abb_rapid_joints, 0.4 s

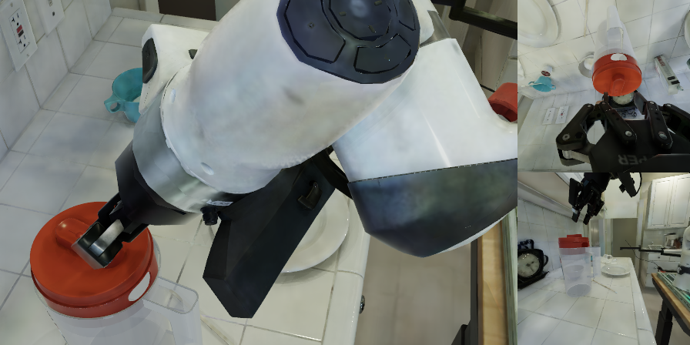R joints -24 -10 54 -119 -27 135 66, 565 268 303, 55 -17 -81, 31 95 1, 51. Camera 370 564 732, 14 -66 -74, -98 -20 0
MoveAbsJ [-23.6,-9.6,53.9,-119.0,-27.3,135.0,65.9], vmax, fine, tool0;
g_MoveTo 51.3;

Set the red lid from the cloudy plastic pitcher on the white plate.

MoveAbsJ [-24.7,-4.2,56.8,-114.3,-33.4,131.1,70.2], vmax, fine, tool0;
g_MoveTo 52.0;
